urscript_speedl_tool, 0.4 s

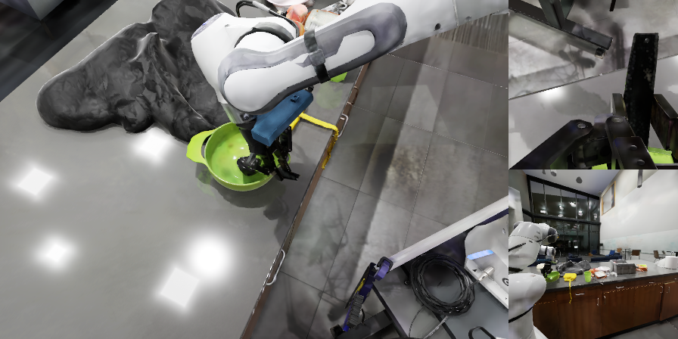R 55 632 372, 40 85 -33, -66 2 -75, 20. Camera 746, -1 86 51, 100 1 0

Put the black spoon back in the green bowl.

speedl(in_tool([-0.001, -0.001, -0.001, 0.00, 0.01, 0.00]), a=5)
rq_move(254)
